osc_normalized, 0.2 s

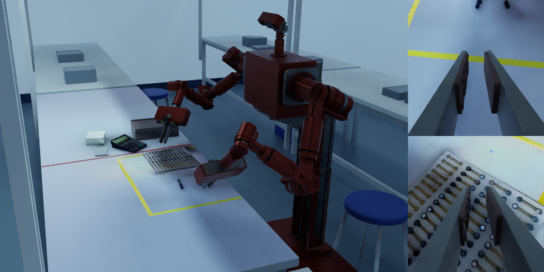R 439 -269 87, 50 49 -72, 65 -76 -7, 15. L 431 296 117, 10 -70 -71, -99 -14 0, 15. Camera 944 1676 839, -32 -88 -34, -94 34 0

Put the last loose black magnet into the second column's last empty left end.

[-0.130, -0.186, 0.096, -0.017, -0.032, 0.091, 0.69, 0.000, 0.000, 0.000, 0.000, 0.000, 0.000, 0.68]
